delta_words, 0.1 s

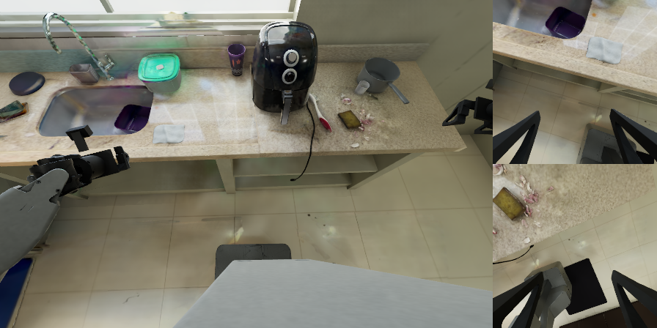R 677 476 344, 7 98 19, 93 0 -36, 89. L -409 523 242, -18 82 55, 95 0 31, 89. Base. Head 0 65. Camera 736, 1 91 41, 100 -1 0

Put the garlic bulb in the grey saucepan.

R down 1 L right 0 tipaway 0 B509503500
